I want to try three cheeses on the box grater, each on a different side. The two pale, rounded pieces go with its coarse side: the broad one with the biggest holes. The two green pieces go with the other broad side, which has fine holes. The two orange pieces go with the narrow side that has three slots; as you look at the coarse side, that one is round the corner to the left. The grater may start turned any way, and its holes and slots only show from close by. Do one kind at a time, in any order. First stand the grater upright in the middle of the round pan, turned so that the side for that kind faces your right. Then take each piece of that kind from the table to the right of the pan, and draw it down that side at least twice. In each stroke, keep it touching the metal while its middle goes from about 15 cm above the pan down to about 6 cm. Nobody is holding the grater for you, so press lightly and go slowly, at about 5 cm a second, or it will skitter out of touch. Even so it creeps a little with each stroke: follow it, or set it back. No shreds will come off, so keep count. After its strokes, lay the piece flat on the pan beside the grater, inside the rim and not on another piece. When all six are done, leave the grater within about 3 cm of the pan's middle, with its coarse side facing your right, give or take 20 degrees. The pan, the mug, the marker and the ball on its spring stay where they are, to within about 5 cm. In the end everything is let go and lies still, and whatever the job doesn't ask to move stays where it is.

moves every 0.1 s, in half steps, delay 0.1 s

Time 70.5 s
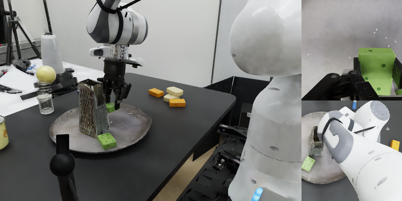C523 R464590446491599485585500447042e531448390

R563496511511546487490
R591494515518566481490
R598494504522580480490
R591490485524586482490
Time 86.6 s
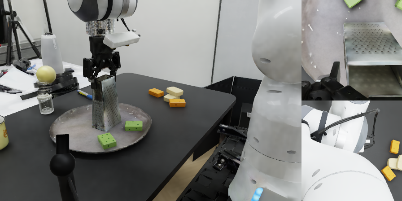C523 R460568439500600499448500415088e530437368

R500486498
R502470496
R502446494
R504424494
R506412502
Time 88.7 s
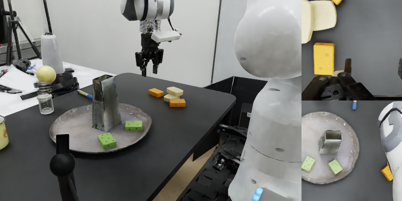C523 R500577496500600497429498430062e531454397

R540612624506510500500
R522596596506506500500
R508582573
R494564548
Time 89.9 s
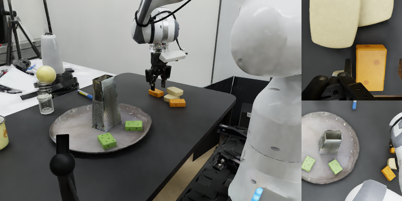C523 R507597511500600498426499433062e530472410

R495510510
R498506506
hold
hold
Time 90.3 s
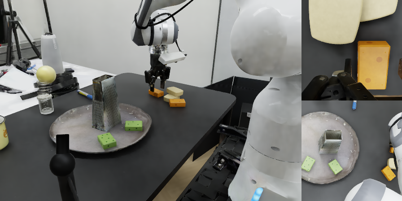C523 R506598512500600500426500433062e530473411

hold
hold
hold
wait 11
R500506498
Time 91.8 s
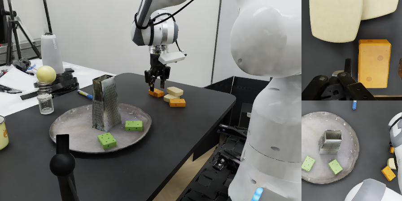C523 R506598513500600500426499433062e530474411

R500514500
R500524504
R500532506
R499536508
R499538514
R499528514
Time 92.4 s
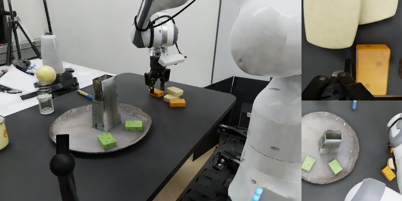C523 R506602511500600498426499433062e530475412

R499520512
R499510510
R499504510
R499502510
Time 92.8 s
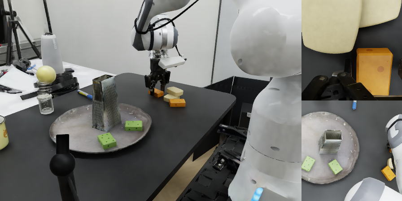C523 R506603511500600499426499433062e529476412

R499502508
R499502508
R499502508
R499502508
R499502508
R500504506502498500460
R500504504500498500460
R500504504500498500460
R500504504500498498460
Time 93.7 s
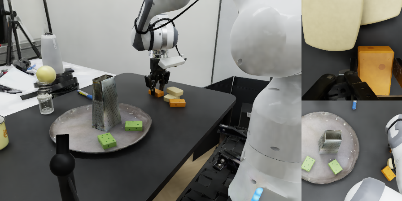C523 R506603512500600499426499433041e529476412

R500504504500498498460
R500504504500498498460
R500504504500498498460
R500504502
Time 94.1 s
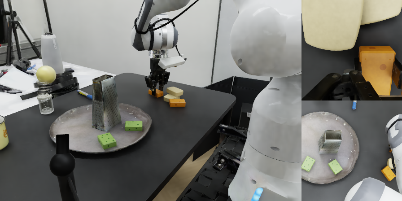C523 R506603512500600499426499433041e529476412

R502504500
R502504500
R502504498
R502488496
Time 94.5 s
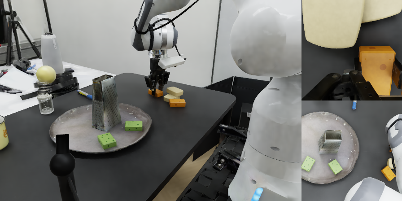C523 R506603513500600500426500433041e529476412

R502474496
R502446494
R503418492
R505398488498496500490
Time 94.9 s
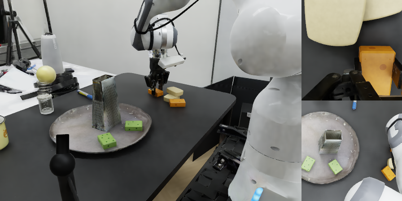C523 R506601513500600500427500432041e530475412

R505388484496492502490
R502384476494468502490
R498386470494444504490
R488394453492426505490
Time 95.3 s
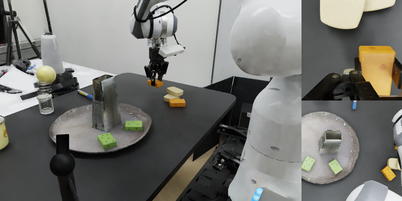C523 R505588514501600500436500423041e531470409

R477404438491416509490
R465420415491412509490
R458432394491410511490
R454442380491408511490
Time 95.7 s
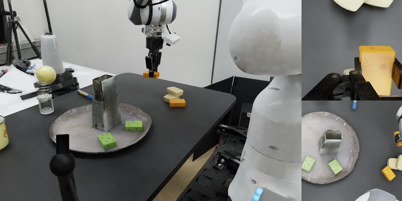C523 R499578508498600496474496403041e534463406

R452446372493408511490
R453446368493408511490
R455446368495408512490
R459444368497406512490
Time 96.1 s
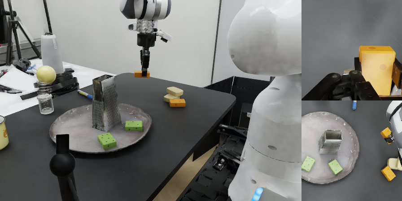C523 R488574494495600492521493403041e536456401

R461446368497406514490
R462446369497408514490
R464448369499408514490
R468454373499416514490
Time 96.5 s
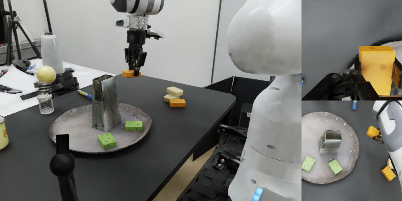C523 R478569480492599488564496423041e537450395

R470460377499424512490
R475468384499450508490
R479474390500472504490
R488480405500486502490
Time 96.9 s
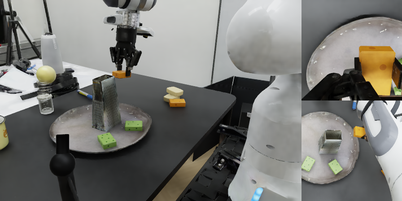C523 R471566467492598485584499445041e537446390

R493484419500494502490
R501486440
R506486456
R509484467
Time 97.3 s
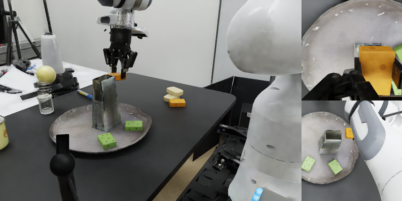C523 R468566460492598484586498448041e537444387

R508484471
R508484471
R508484471
R508486473
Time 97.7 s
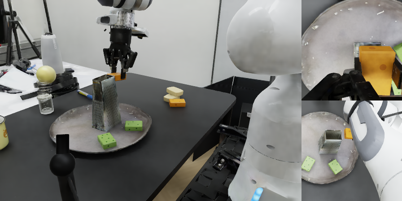C523 R468565459492598484585499448041e538443386

R510490477
R507496483
R505502490
R502504498
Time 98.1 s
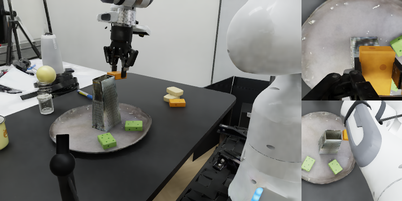C523 R470563456491598485585500447041e539441383

R500506504
R498504506
R498504506
R496502506
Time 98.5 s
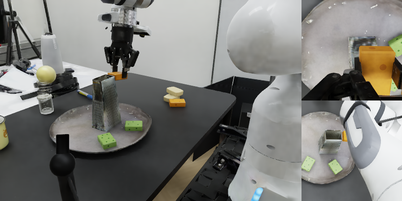C523 R470563456491598485585500447041e539440383

R496502506
R496502506
R496502506
R496502506
R494502505
R496502506
R496502504
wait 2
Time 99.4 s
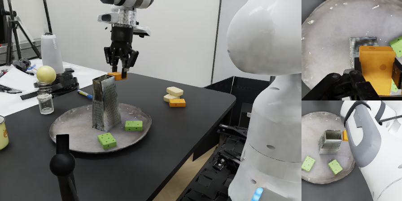C523 R470564457491598485585500447041e538441383

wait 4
R500504494
R499508490
R497512486
R497516484
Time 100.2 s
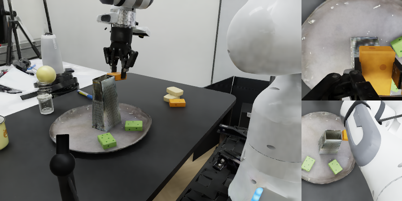C523 R469564456491598484585500448041e538441384

R499514486
R503510490
R503508492
R504506494
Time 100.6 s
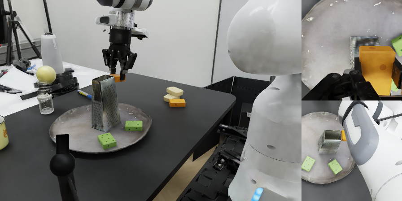C523 R468565455491598484586499448041e538442384

R504506494
R504506494
R502514494
R502522496
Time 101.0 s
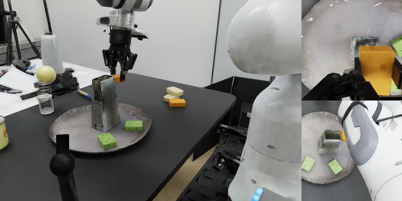C523 R468566455491598484586499448041e538442384

R500528498
R500532500
R498534502
R498536502
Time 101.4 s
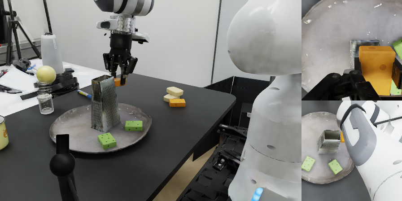C523 R469570455491598484585500448041e537443386

R498536504
R498534504
R500534504
R500534506
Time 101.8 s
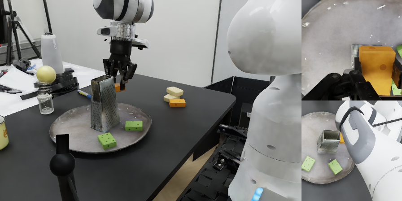C523 R468576455490598484585500447041e536445388

R499534508
R501534508
R501534508
R501534510
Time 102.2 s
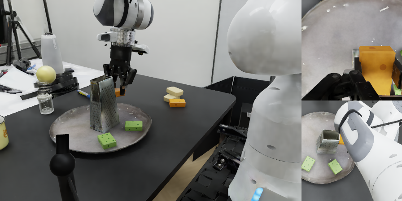C523 R468580455490598484585500447041e535447390

R499536510
R499536512504496496490
R499536512504496496490
R499534514502496496490
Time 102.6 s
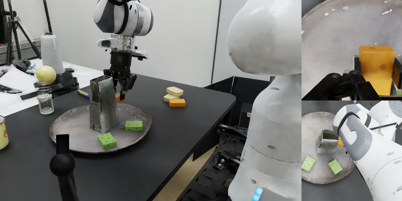C523 R467586455489598484584500447041e534449393

R499534514
R499534516
R504526526
R509520537504496496490
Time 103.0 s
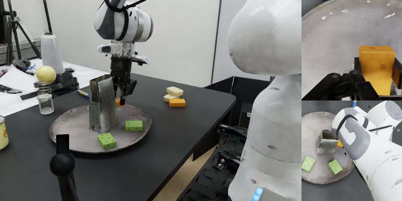C523 R468590455490598484584500446041e533451395

R516484525504496496490
R519450512502496498490
R514410501502494498490
R510376495500494498490
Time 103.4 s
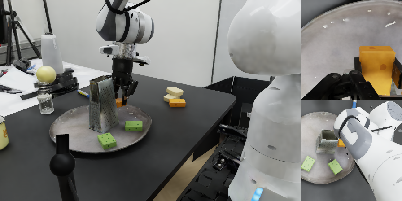C523 R469588457490598485584500446041e534450394

R509360489
R507358483
R506388478
R506420476
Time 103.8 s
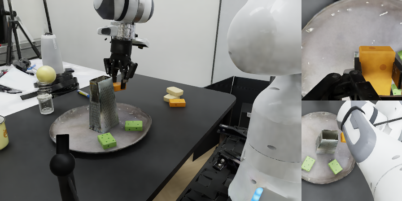C523 R468570457490599486585501448041e536444387

R508456479
R509480483
R511490485
R511492487
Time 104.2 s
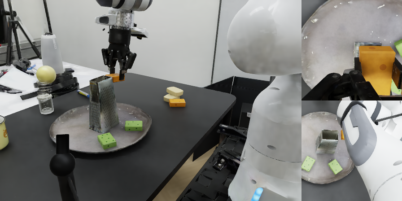C523 R468566456491599486586501449041e538441384

R511490489
R511490489
R509490491
R507490493
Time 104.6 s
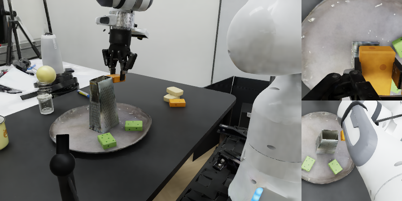C523 R468565455491598485586500448040e538441383

R504492494
R502496496
hold
hold
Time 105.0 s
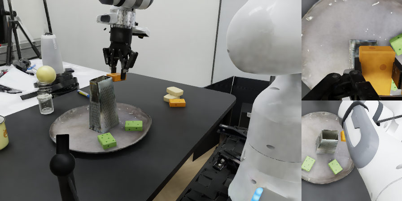C523 R469564455491598484586500449040e539441383

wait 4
R494504496
R493508491502502500490
R489512485502504500490
R487514483
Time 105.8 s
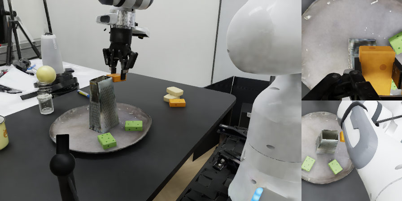C523 R469565453491598484585499448040e539440383

R487510489
R490506495
R492502499
R494502502
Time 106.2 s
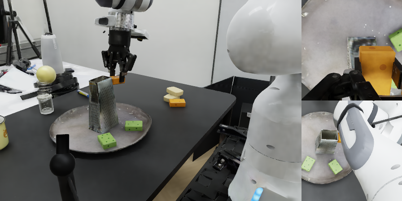C523 R468566452491598484585498447040e538440382

R494502502
R494502500
R496510500
R498520502
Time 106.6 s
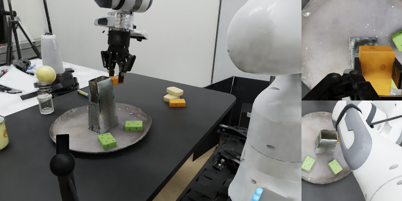C523 R467566451491598485585500447040e538440382

R500528504
R500536506
R499540508
R497546510
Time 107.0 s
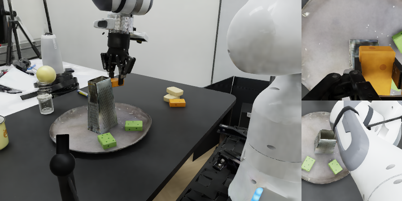C523 R467569451491599486584500446040e538441383

R495548512
R495548512
R495548514
R495548514
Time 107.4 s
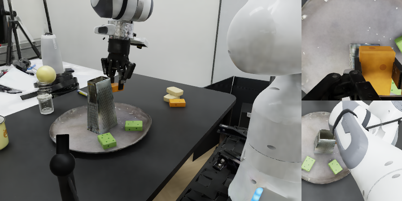C523 R467574451490598485584500446040e537443385

R495548514
R495548516
R497548516
R497548518
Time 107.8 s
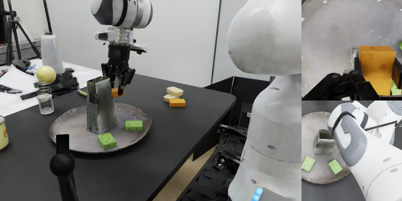C523 R467579451490598485584501445040e536445388

R497548518
R496548520
R494548520
R494550522
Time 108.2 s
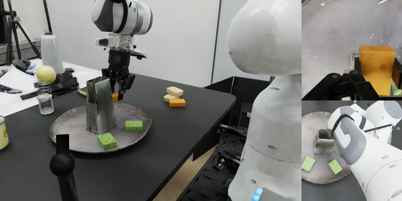C523 R467584451489598485583501445040e534447390

R494550522
R494550524
R498542530
R501534534
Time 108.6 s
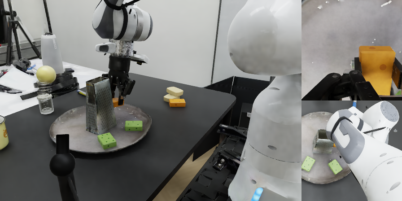C523 R467589451489598485583501445040e534449392

R501524534
R506516531
R508512527500494498490
R512508523500494498490
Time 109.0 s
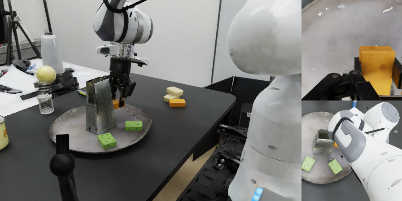C523 R467590452489598485583500444040e533450393

R516506521500494498490
R518504520500494498490
R516504519500492498490
R513504517500492498490
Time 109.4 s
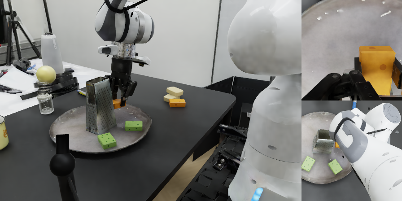C523 R468590453489598485582500443040e534450393

R511504515500492498490
R509504513500492498490
R509504513500492498490
R509504513500492498490
R509504513500492498490
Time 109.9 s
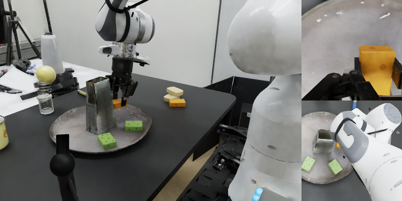C523 R469590454490598486583500444040e534450394

R505504510500494498490
R502504506
R496504502
R496506500
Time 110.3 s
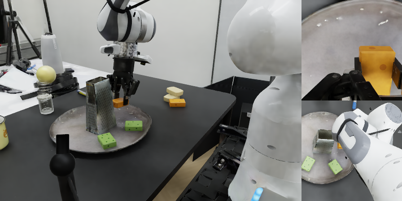C523 R470589455491599486584500446040e534450394

R496506500
R496504500
R496502498
hold
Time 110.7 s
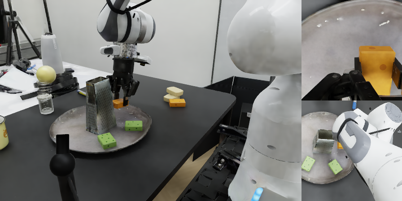C523 R470590455491599485584500446040e534451395

hold
hold
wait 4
R515496493502516496490
R529496484505530490490
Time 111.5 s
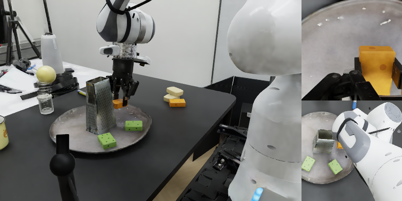C523 R470590455491599485584500446040e534450394

R557492470511556485490
R580488456518574479490
R587482437522588478490
R585476423524592482490
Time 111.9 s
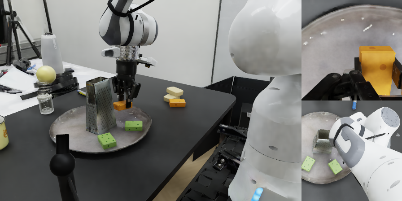C523 R477592452496600491563495423040e533447390

R570474409517596487490
R558476400513598493490
R542480397508600497490
R528482396508602499490
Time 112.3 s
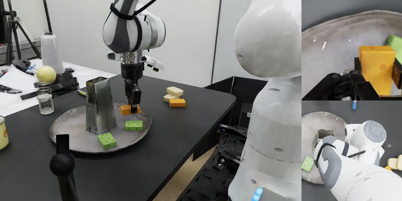C523 R484591440501600497521497402040e532441379

R511486395506602500490
R494488395506604502490
R482494402506604504490
R475500410506604504490
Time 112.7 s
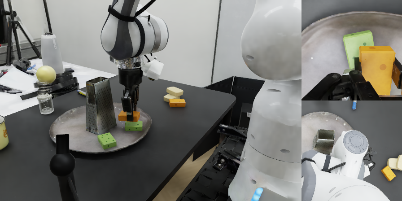C523 R482591425502600498472499404040e532438372

R483518436504576504490
R491536459504548504490
R503544482502528504490
R510548497502518502490
